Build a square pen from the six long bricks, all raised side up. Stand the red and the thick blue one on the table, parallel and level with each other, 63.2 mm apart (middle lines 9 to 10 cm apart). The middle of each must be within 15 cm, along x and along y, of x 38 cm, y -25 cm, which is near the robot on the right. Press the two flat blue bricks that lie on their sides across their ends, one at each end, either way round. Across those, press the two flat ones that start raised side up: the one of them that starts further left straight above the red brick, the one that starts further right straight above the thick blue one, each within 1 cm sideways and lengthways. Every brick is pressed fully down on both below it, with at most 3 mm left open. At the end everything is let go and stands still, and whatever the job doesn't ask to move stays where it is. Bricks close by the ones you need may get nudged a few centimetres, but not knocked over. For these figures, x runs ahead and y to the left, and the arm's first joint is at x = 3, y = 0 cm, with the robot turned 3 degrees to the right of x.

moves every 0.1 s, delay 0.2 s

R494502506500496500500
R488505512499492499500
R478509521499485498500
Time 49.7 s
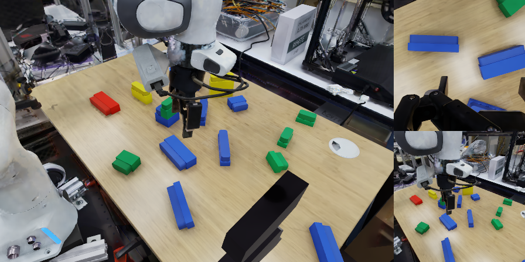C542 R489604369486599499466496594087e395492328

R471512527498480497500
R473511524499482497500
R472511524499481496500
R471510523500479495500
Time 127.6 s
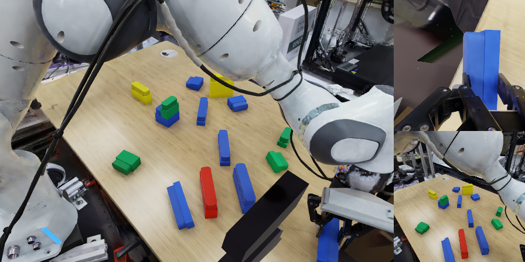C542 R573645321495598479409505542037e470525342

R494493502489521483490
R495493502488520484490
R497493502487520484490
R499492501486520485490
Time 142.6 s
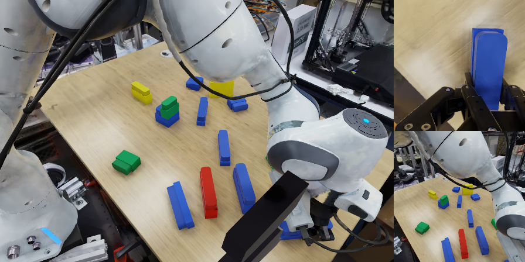C542 R565654329500600500490500599032e468522345

hold
R501495500
R501490500
R497476503
R493465505
R482451511
R473441516
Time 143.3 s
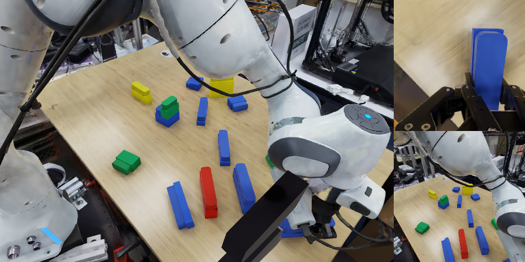C542 R566649330502600501490499599032e465519345

R462441522499500503490
R455444526498501503490
R450459527498501503490
R449473527498502503490
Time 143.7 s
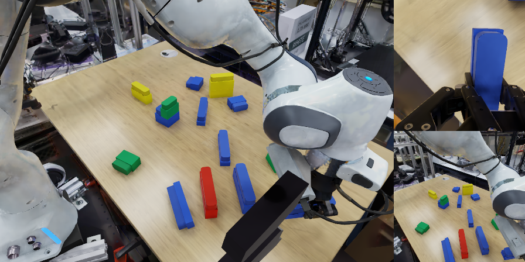C542 R561633337502600502487499599032e455510346

R451483525498502503490
R453487523498502503490
R456487522498502502490
R459486522498502501490
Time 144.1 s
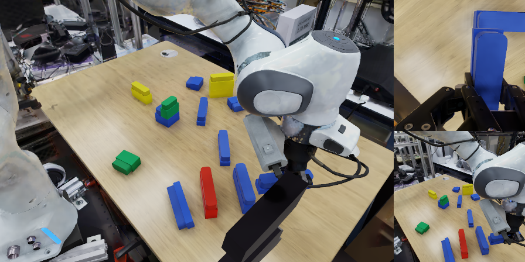C542 R549627346501600502486498599032e444502345

R460487523498502500490
R461488525498502499490
R464489524498503499490
R467500523498503498490
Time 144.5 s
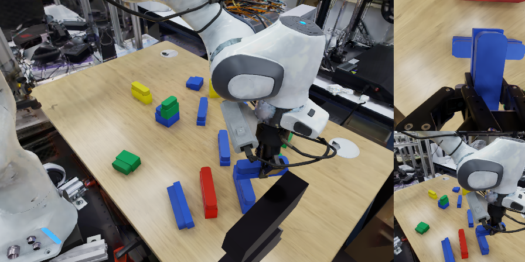C542 R535624355498600502485498599032e434497344

R470511521498503498490
R474518517497502498490
R480522514497502498490
R486520511497502498490
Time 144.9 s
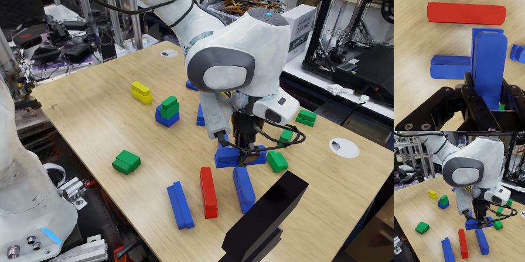C542 R525625362498600502485497599032e428495342

R492517508498503498490
R496514506498503498490
R500512505498503498490
R503508503498503498490
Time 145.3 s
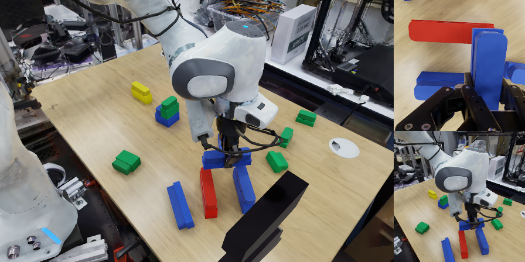C542 R518631366498600502484498599032e427495343

R506509502498503498490
R507509501498503499490
R508511501498503499490
R509511502498503499490
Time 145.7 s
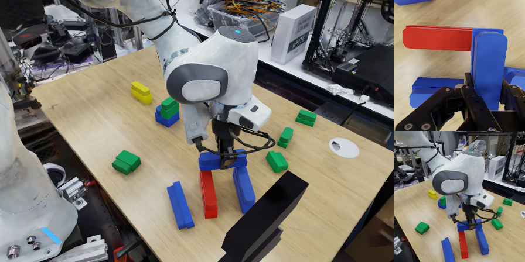C542 R516634367499600502484498599032e428495344

R509512502498503499490
R509511503499503499490
R509509503499503499490
R509506503499503499490
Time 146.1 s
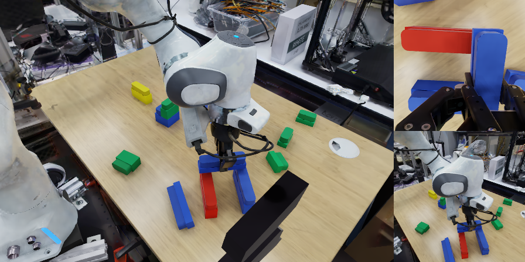C542 R516636367499600501484499599032e429495344

R509504503499503499490
R509503503499503499490
R510502503499503499490
R510502502499503499490
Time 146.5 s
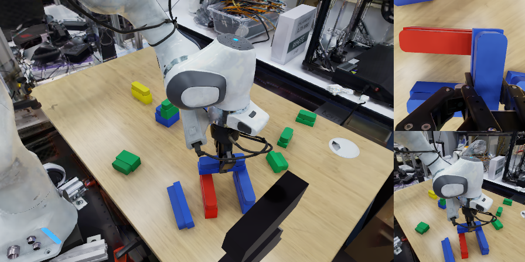C542 R516637367499600501484499599032e430496345

R509502502
R508502502
R507501501
R505501501
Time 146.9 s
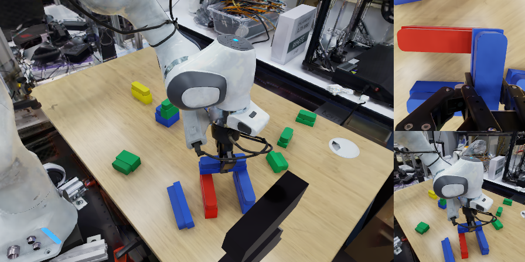C542 R517638367500600501486499599032e430496345

R502500500
hold
hold
R498499499
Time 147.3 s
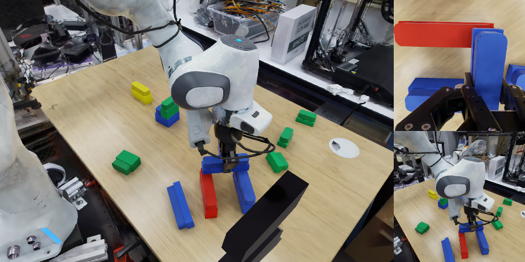C542 R519638368500600500487500599032e432497346

R498499499
R498499499
R498499499
R498499499
R498499499
R498499499
R498500499
R497501499500499500490
R497503499
R496504499
R496506499
R497507499
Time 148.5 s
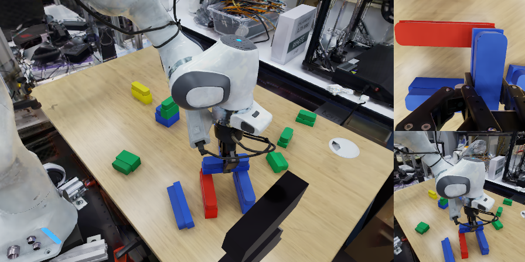C542 R519639367500600500487500599032e432497346

R498508500
R500510500
R500510500
R501509501
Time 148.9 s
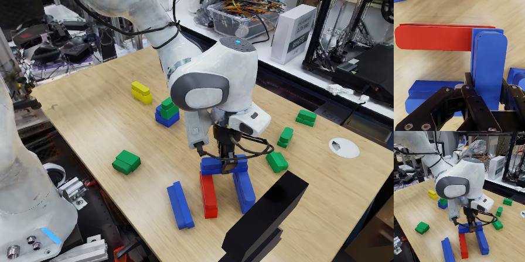C542 R518639367499600499486500599032e432497347

R501508501
R502506501
R501506501
R501506500
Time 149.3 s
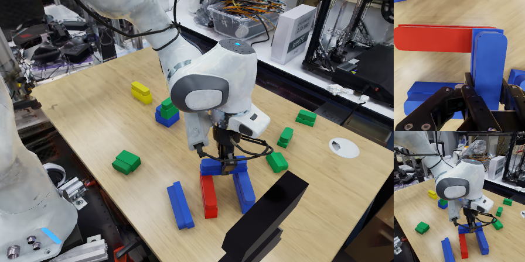C542 R518640367499600499486501599032e433497347

R501506500
R501505500
R500504500
R500503500
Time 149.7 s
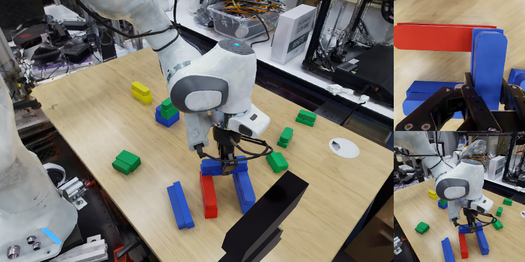C542 R518641367500600499486501599032e433497347

hold
hold
R501497500
R500497500
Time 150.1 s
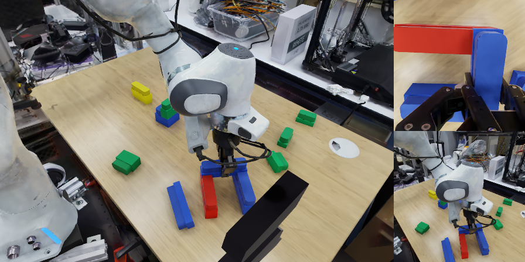C542 R518643367500600499486500599032e434498348

R500497500
R500497500
R500497500
R500497500
R500497500
R500498500
R500500500
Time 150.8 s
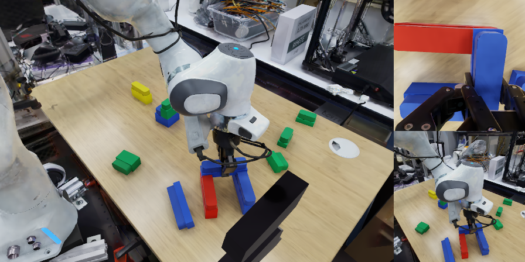C542 R518642367500600500486500599032e434498348

R499503499
R499506499
R499509499
R499510499
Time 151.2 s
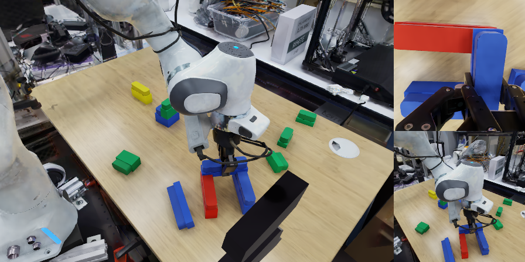C542 R518642368500600500486500599032e434498348

R499511499
R500513499
R500512499
R500510499
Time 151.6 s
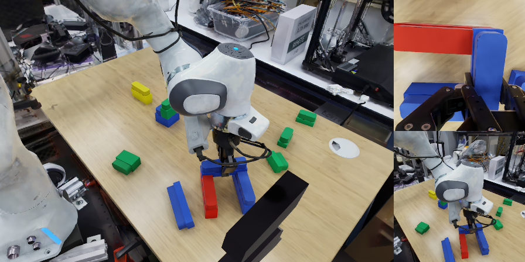C542 R518642368500600500486500599032e434498348

R501509499
R500508499
R500508499
R500508499
R500508499
R500507499
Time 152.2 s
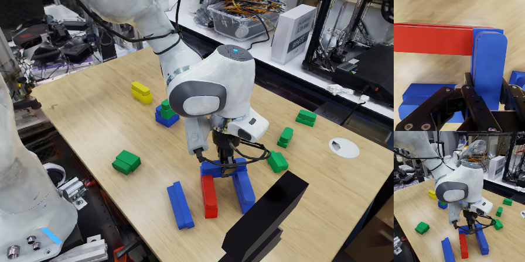C542 R518643368500600500486500599032e435498348

R500504499
R500503499
R500503499
R500503499
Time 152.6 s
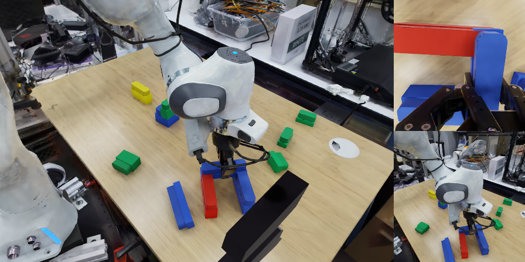C542 R518644368500600500486500599032e435498349

R500503499
R500503499
R500503499
R500503499
R500503499
R500503499
R500503499
R500502499
R500501499
R500501499500500500519
R500501499500500500519
R500501499500500500519
R501499500500500500513
R501496502
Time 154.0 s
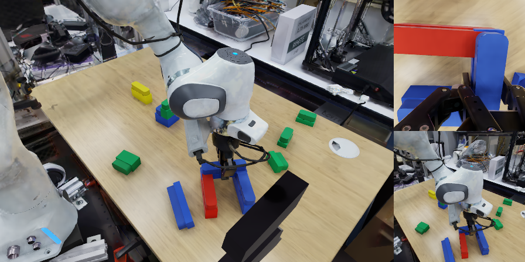C542 R518645367500600500486500599043e436499349

R502493502
R502493502
R502493502
R501493502
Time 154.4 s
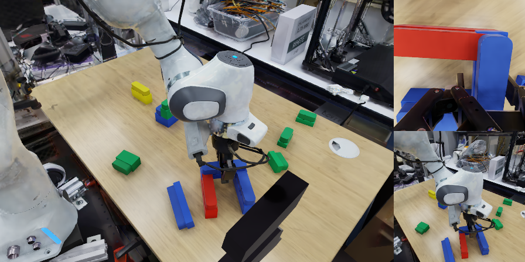C542 R517646367500600500486500599051e436499349

R500495501
R499497500
R497499500
R497492499
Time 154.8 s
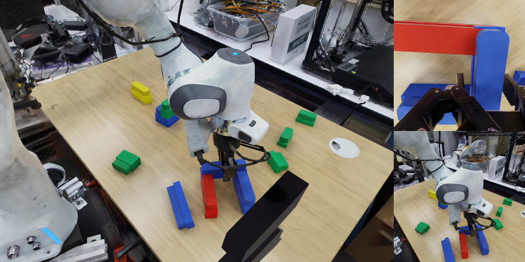C542 R519644368501600500486500599051e436499349

R497483499
R495470498500501502500
R494458496500503502500
R490462490500511504500
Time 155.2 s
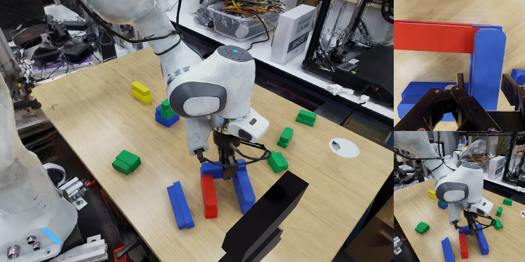C542 R518642368500600501486499599051e433497347

R485470485500518505500
R480482481500523507514
R476492479500526508514
R473500479501528508511
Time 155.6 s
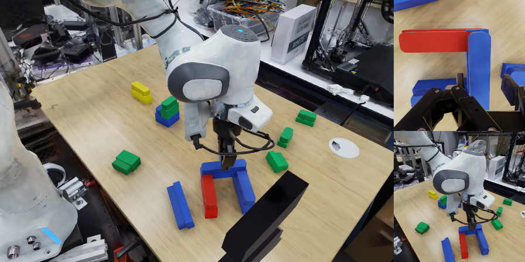C542 R516631366497600504498496600053e426495343

R472504480503529508500
R471505481504529508500
R471505482504529508500
R472504483504529507500
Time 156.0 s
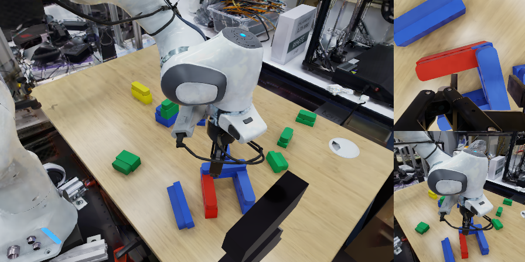C542 R511631361492599507521495598065e423494340

R472503483505529507500
R472503483506529506500
R472502483506530506500
R472502483506530505500
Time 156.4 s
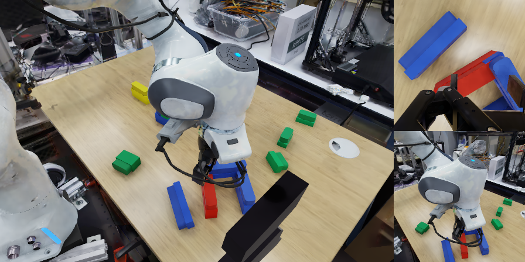C542 R503633356488598517549491587065e420493336

R472502484506530505500
R473504484507529504500
R475505484507529503500
R477508484507529501500
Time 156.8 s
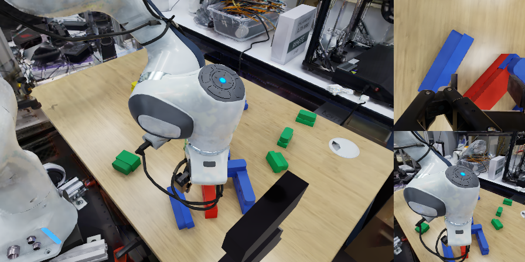C542 R497634351488596526569489572065e416492333

R480509485505528501500
R483509488504523500500
R487509490503519500500
R491509491502516500500
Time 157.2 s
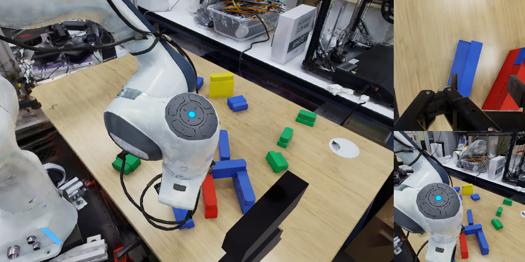C542 R491636347493593536585486551065e412492330

R493509491501514500500
R494509491501512500500
R495507493500509500500
R497508494500507499500
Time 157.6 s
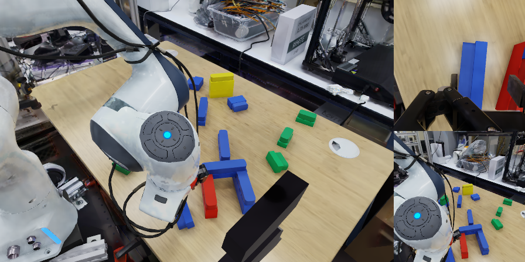C542 R488638346498592540591485539065e410492329

R499510495499505499500
R499511495499503499500
R499510495
R500509494497502500500
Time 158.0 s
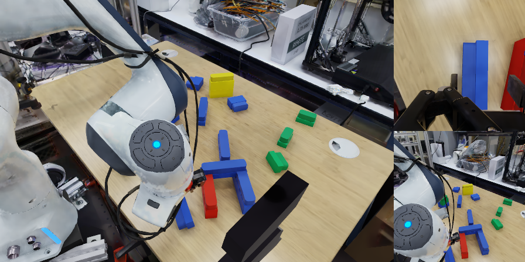C542 R487639346501591542593484533065e410492328

R500509494497502500500
R500508494497501500500
R500508494497501500500
R499507495
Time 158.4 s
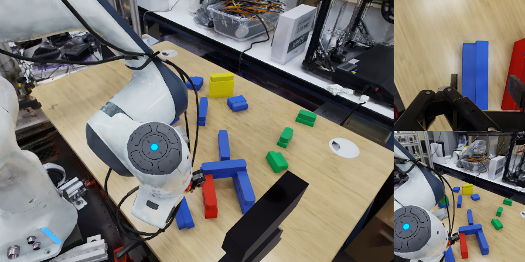C542 R487640346501591542593484532065e411492328

R499505497
R500502498
hold
hold
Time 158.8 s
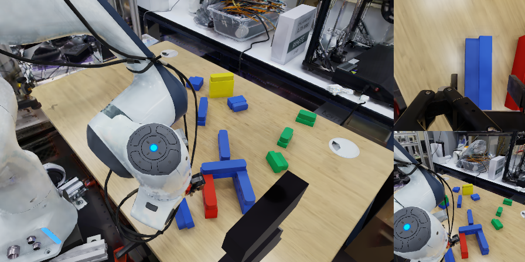C542 R487642344501592540593485532065e412492329

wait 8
R501502501
R502505502
R502510503
R502515502
R502518499
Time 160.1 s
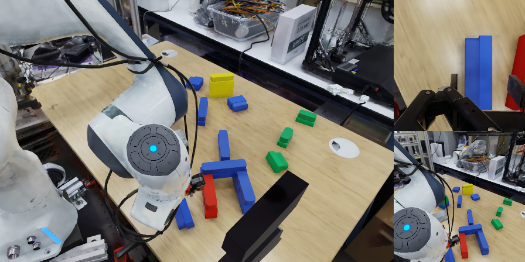C542 R487642345502591541594484531065e413492329

R502518497
R504517496
R504516497
R504516497
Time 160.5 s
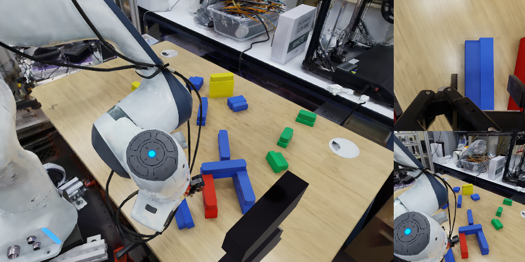C542 R487645346502591541594484531065e417492331

R504513497
R503511496
R503510496
R503508497499499500484
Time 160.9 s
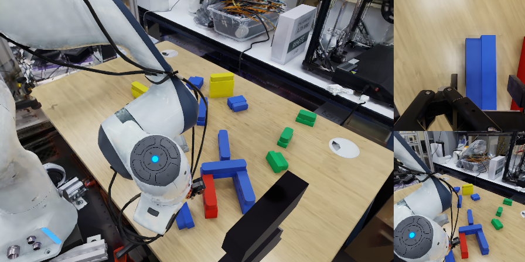C542 R487647346502591541594484531065e421493333

R502507497499499500484
R502506498499499500487
R502505498
R502505498
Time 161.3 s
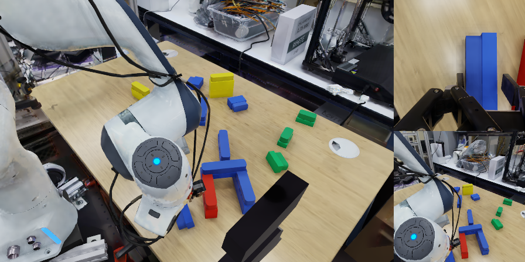C542 R488648346502591541594484531048e423493334

R502505498
R501505498
R501504498
R500502499
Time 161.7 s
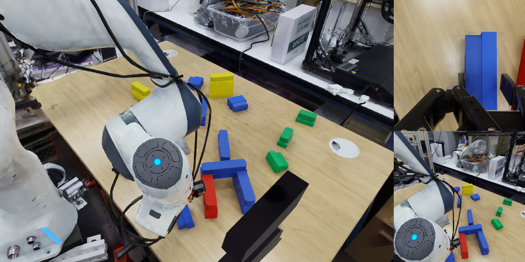C542 R488649346502591541594484531048e423493335

hold
hold
R500499500500500500460
R500499500500500500460
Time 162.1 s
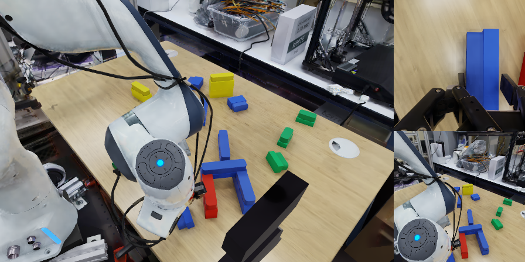C542 R488650345501592540594485532048e425494336

R500499500500500500460
R500499500500500500464
R499499500500500500464
R499499501500500500464
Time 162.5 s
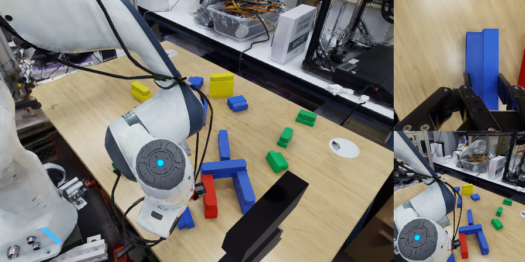C542 R488650345501592540594485532036e425494336

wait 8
R499493500
R499487500
R500473499500500501490
R500461499501500502490
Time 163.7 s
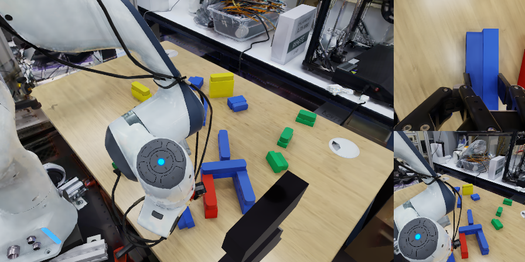C542 R489649345501592539593485533036e423493334

R506455496500496506490
R510453495500492511490
R517457491497489515490
R523462487493486519490
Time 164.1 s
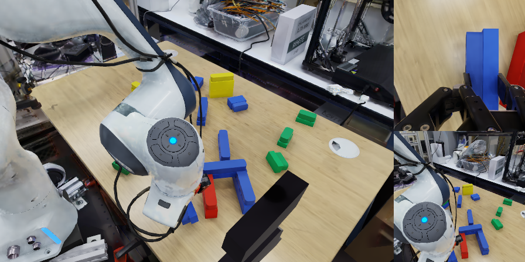C542 R490639344495593536591489539036e416492330

R528473484490484521490
R532483481488483523490
R536495478486482524490
R539504477484482524490
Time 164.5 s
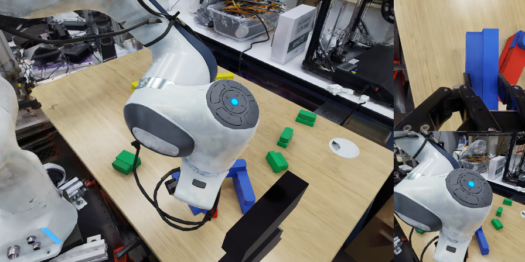C542 R497627342480593530586501552036e416492330

R542509477483482523490
R543511478483481523490
R544510478483481522490
R544509479483480521490
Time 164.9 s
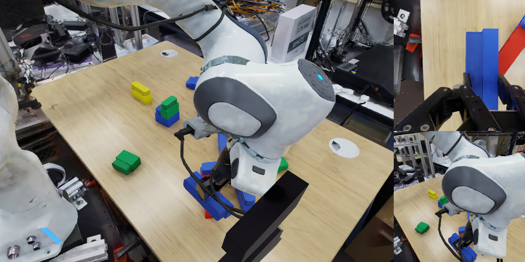C542 R507625335461591511573523564036e433497338

R544508479482480520490
R544507479482480520490
R544506480482480519490
R544506480481480518490
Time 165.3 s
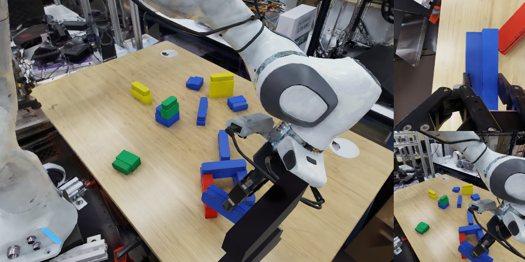C542 R519625329448585487556545569036e451507347

R542511481481480517490
R540516483480481516490
R537524484480481515490
R534530485479482514490
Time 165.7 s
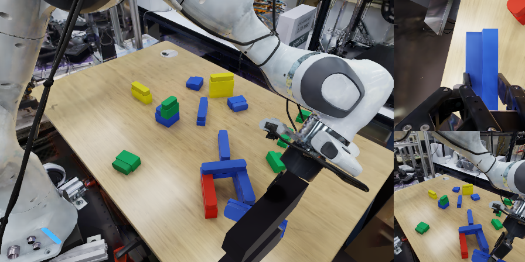C542 R533626322445571457534566567036e465522355

R531535486480483513490
R528536487480484512490
R519528490486489510490
R511525493490493509490
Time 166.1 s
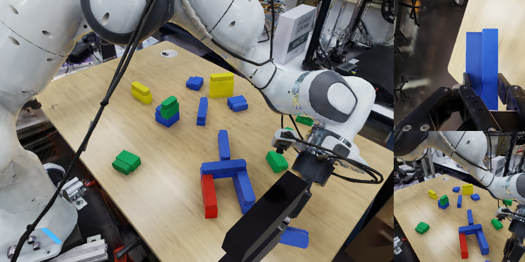C542 R543632318450559437519579558036e472534361

R505523495494497508490
R501521496496499507490
R499520497497500506490
R497520497498500506490
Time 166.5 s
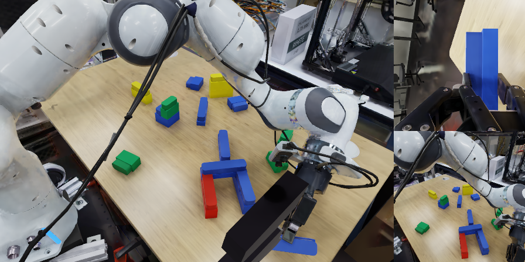C542 R548640316454550427512585551036e476545364

R496520498499501506490
R495517498499501506490
R495517498499501505490
R495517498500501505490
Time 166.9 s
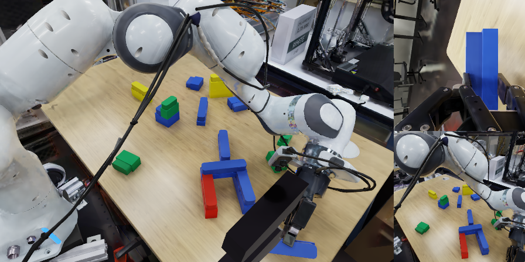C542 R548643316454549426511586550036e476548365

R494517498500502505490
R495517498500502505490
R495517498500502505490
R494517498500502505490
